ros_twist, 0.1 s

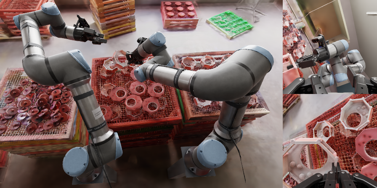R 594 63 202, 27 52 -81, -15 -81 -57, 5. L 625 198 374, -30 -96 0, -36 12 92, 55. Camera -123 26 954, 53 -3 -85, -6 -100 0

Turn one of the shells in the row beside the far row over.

right_twist: {linear: {x: 0.020, y: 0.063, z: -0.173}, angular: {x: -1.23, y: 0.71, z: -0.12}}
right_gripper: {position: 0.000}
left_twist: {linear: {x: 0.000, y: 0.000, z: 0.000}, angular: {x: 0.00, y: 0.00, z: 0.00}}
left_gripper: {position: 0.055}
